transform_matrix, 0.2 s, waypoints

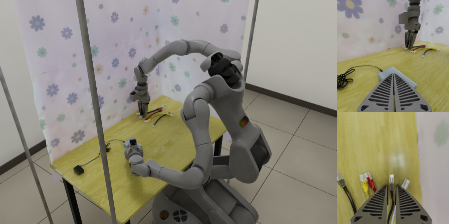R 580 -112 15, 0 2 -100, 99 -17 0, 20. L 415 195 39, 69 -63 -36, -68 -74 0, 0. Camera -584 1223 1241, 48 -67 -56, -82 -58 0
right matrix: 0.168 0.986 0.002 0.580 0.986 -0.168 0.017 -0.112 0.017 -0.001 -1.000 0.015; gripper: 0.020
left matrix: 0.267 -0.676 0.687 0.415 -0.240 -0.737 -0.632 0.195 0.933 0.004 -0.359 0.039; gripper: 0.000

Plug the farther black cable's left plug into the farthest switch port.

right matrix: 0.169 0.986 -0.001 0.579 0.985 -0.169 0.018 -0.112 0.018 -0.004 -1.000 0.012
left matrix: 0.278 -0.672 0.686 0.413 -0.251 -0.740 -0.624 0.199 0.927 0.001 -0.374 0.030
